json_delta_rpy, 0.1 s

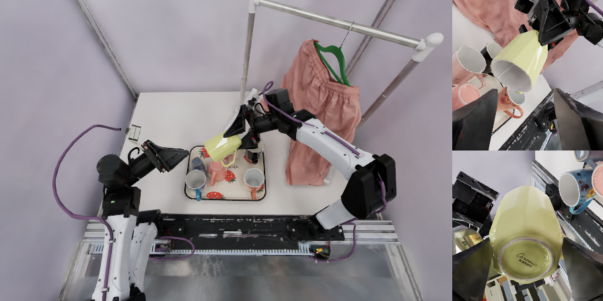R 259 15 273, 1 92 -40, -5 -40 -91, 77. L 194 174 308, 67 -74 2, -51 -45 74, 60. Camera -112 16 856, 49 3 -87, 1 -100 -3

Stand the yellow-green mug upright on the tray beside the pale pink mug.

{"right": {"position": {"x": 2.4, "y": 4.9, "z": -0.1}, "rotation": {"roll": 1.3, "pitch": 1.1, "yaw": -0.1}, "grip": 0.43}, "left": {"position": {"x": 0.3, "y": 1.0, "z": 0.0}}}
